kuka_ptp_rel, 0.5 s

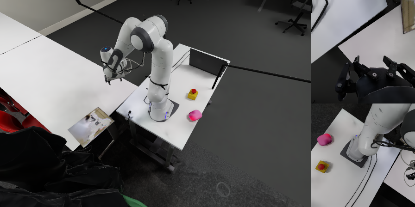R joints -76 -2 -14 -152 -6 153 38, 437 -3 118, 7 -4 -100, 55 83 0, 88. Camera -336 568 1052, 32 -50 -81, -84 -54 0

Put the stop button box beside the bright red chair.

PTP_REL {A1 -4.20, A2 -3.76, A3 -3.77, A4 -1.92, A5 -2.36, A6 -2.38, A7 -2.58}
